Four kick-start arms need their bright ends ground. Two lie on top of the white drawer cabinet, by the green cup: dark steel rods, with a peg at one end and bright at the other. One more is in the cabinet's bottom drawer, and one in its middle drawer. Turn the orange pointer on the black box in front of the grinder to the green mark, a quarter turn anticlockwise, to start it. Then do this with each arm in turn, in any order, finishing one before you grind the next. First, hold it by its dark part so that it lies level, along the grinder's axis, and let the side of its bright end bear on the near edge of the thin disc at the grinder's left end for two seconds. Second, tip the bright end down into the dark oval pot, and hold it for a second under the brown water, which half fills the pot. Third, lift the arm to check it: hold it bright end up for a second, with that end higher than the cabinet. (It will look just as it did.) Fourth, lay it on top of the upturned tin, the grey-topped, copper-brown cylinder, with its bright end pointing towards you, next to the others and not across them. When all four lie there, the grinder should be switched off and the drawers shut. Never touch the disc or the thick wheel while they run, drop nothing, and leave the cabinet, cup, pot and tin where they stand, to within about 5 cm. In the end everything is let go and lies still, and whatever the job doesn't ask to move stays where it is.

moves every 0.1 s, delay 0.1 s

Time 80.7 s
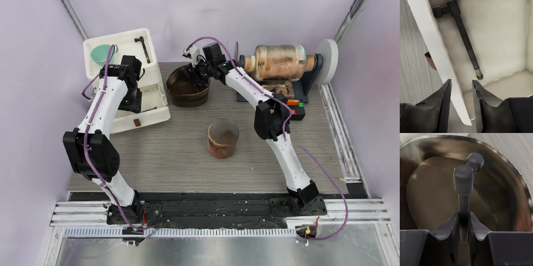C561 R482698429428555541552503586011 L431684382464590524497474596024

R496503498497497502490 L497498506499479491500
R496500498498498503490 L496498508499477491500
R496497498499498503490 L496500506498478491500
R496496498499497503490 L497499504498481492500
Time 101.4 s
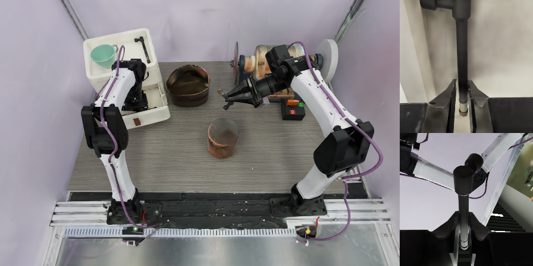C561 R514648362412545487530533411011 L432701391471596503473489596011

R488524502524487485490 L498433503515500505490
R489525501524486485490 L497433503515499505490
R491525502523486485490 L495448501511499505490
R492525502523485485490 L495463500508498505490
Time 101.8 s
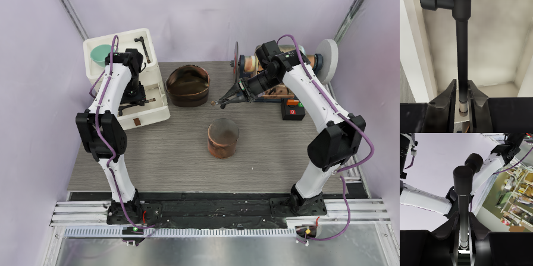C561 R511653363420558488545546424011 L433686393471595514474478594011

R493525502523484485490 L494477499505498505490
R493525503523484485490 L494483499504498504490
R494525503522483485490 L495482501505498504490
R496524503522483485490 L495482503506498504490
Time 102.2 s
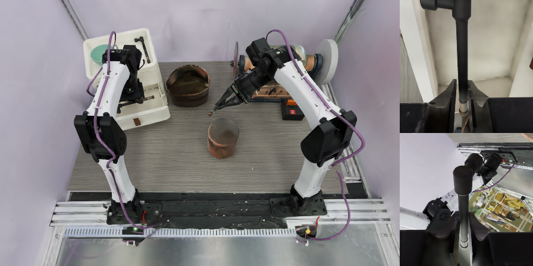C561 R509658363429569491560554441011 L432685392470595513474479594011

R497524504522482484490 L496483503506498504490
R498524504522482484490 L497486503505499503490
R499523505521481484490 L498490501503499501490
R500523505521481484490 L498495501
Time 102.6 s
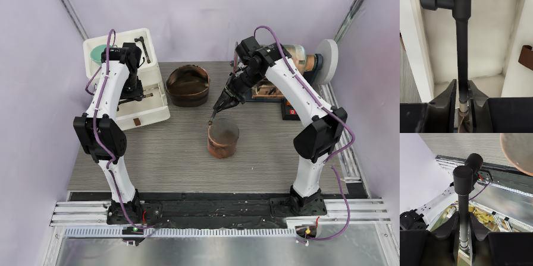C561 R507663364438578494574555462011 L432680392467593517474474593011

R501522507520481483490
R502522507520481483490 L499503501
R503524508519482481490 L499503501
R504527508517484481490 L499503501
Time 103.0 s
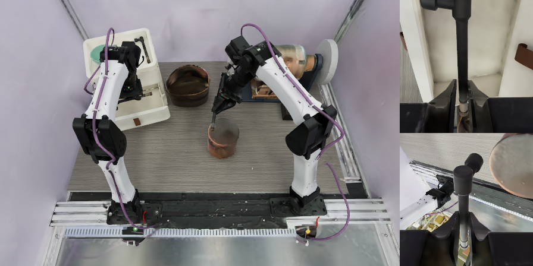C561 R506667366449586498585550485011 L432680392467593517474473593011

R505523506513489484490 L500503501
R504522505509492485490 L501503501
R504519504507495487490 L501503501
R503519504506496488490 L501503501
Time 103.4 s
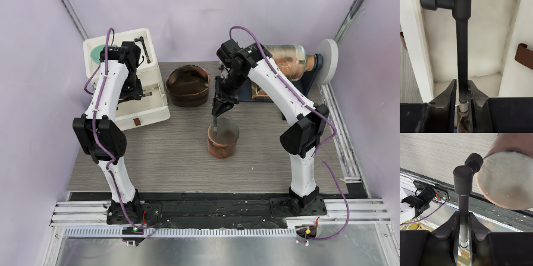C561 R507672366458591500591542496011 L432680392467593517474473593011

R502519503505496489490 L501503501
R502518502504496490490 L501503501
R502519502504497490490 L501502501
R502520502503497489490 L501503500
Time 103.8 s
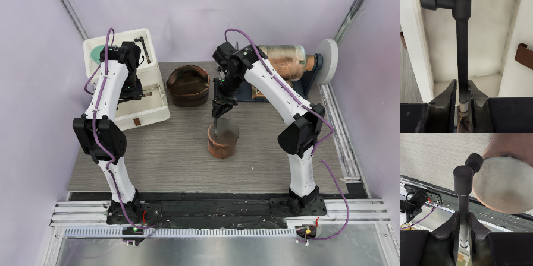C561 R506675367463593501593537498011 L432680392467593517474473593011

R502519502503497490490 L501503500
R502517502503497491490 L501502500
R503514502503498492490 L501502501
R503511502503498493490 L501502501
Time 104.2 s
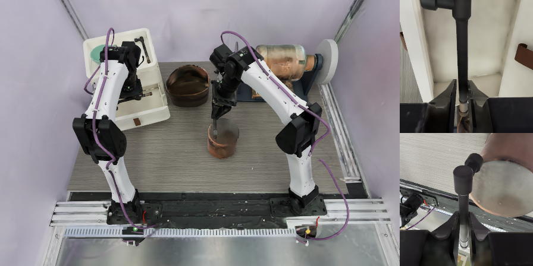C561 R506677367466594501594534499011 L432680392467593517474473593011

R503511501503498494490 L501502500
R502510501503498494490 L501502500
R502510501502498495490 L501502500
R502508502501499496490 L501502500
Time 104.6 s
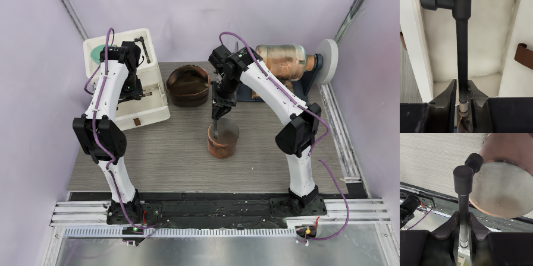C561 R506678366469595503595531501011 L432679392467593518474473593011

R502507502 L501502500
R502505502 L501502500
R501502500 L500502500
L500502500
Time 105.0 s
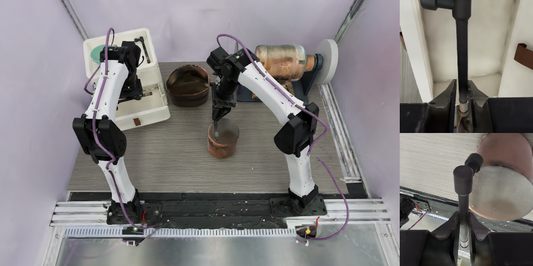C561 R507680367471596503596529502011 L432679392467593518474473593011

L501502500
L501502500
R499498500 L501502500
R499498500 L500502500
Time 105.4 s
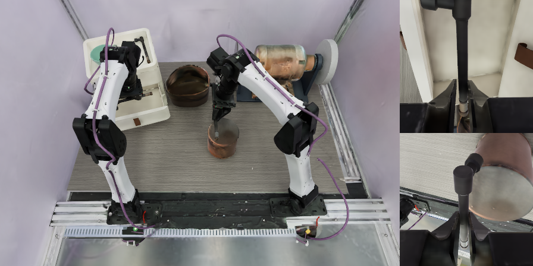C561 R507680367472596503596528502011 L432680392467593518474473593011

R499498500 L500502500
R499498500 L500502500
R499498500
hold
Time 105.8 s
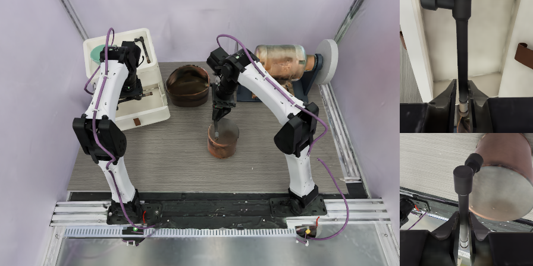C561 R507680367472596503596528502011 L432680392467593518474473593011

hold
hold
hold
hold
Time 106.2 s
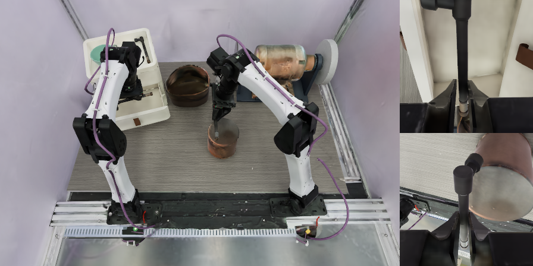C561 R507680367472596503596528502011 L432680392467593517474474593011

hold
hold
hold
hold
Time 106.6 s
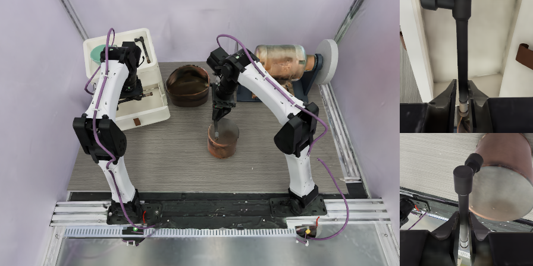C561 R507680367472596503596528502011 L432680392467593517474474593011

hold
hold
hold
hold
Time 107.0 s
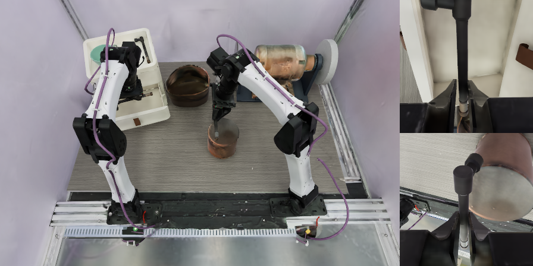C561 R507680367471596503596529502011 L432680392467593517474474593011

hold
hold
hold
hold
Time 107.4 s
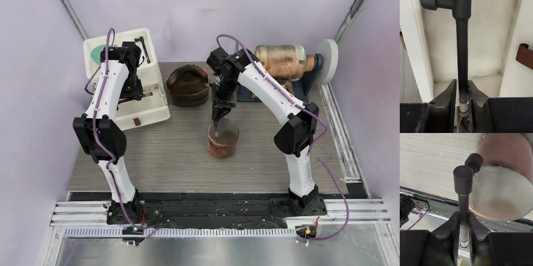C561 R507680367471596502596529502011 L432680392467593517474474593011

hold
hold
hold
hold
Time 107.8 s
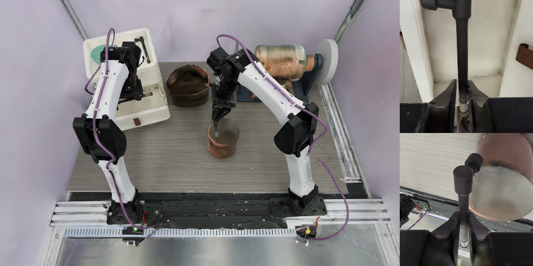C561 R507680367471596502596529502011 L432680392467593517474474593011

hold
hold
hold
hold
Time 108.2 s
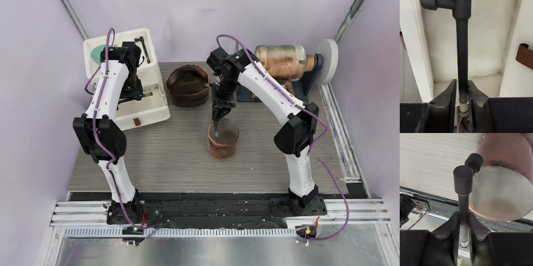C561 R507680367471596502596529502011 L432680392467593517474474593011

hold
hold
hold
hold
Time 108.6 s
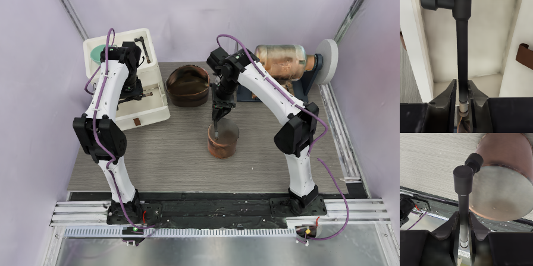C561 R507680367471596502596529502011 L432680392467593517474474593011

hold
hold
hold
hold
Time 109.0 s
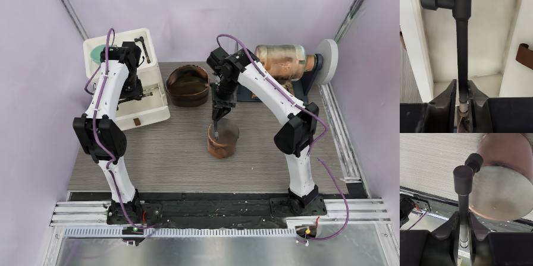C561 R507680367471596503596529502011 L432680392467593517474474593011

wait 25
R498507499500499497490
R496515499500499494490
R495522498500499493490
R495528498500499491490
R498528500500500492490
R502532501498501491490
